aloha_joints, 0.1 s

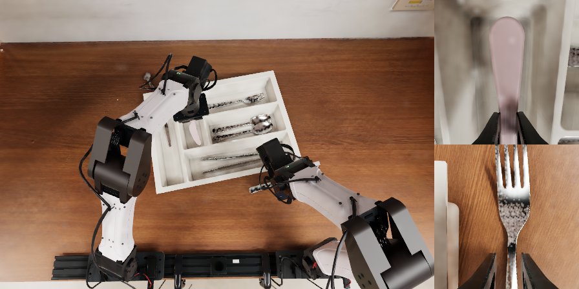R joints 25 85 34 -31 16 99, 231 -190 27, 24 -19 -95, -94 -28 -18, 20. L joints -24 126 98 -52 -6 -35, 432 81 54, 18 2 -98, 20 -98 1, 14. Camera 23 4 882, 35 0 -94, -1 -100 0
[-0.419, 2.204, 1.715, -0.904, -0.110, -0.603, 0.14, 0.442, 1.478, 0.599, -0.539, 0.288, 1.724, 0.21]

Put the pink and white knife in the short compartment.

[-0.421, 2.241, 1.684, -0.874, -0.113, -0.605, 0.00, 0.450, 1.529, 0.585, -0.502, 0.294, 1.741, 0.22]
